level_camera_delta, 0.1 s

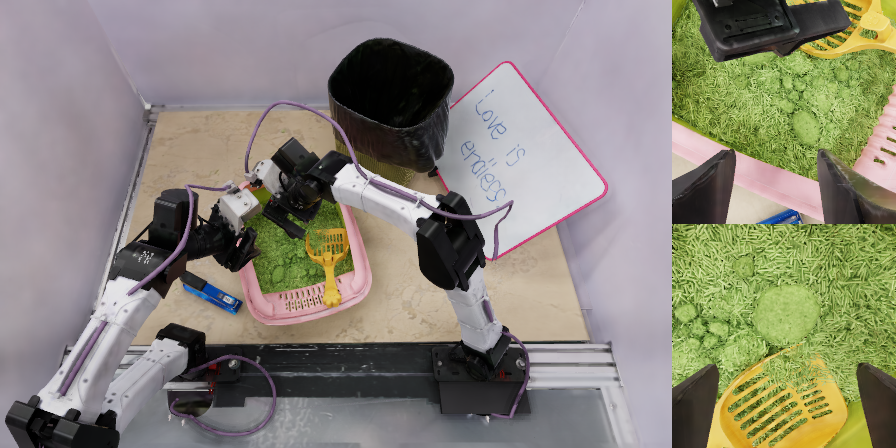R -87 832 470, -44 88 19, 39 -1 92, 78. L -176 754 372, 61 60 52, 65 0 -76, 51. Camera 946, 0 88 48, 100 0 0

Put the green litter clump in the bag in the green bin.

R499502503499499501499 L500500500500500500499
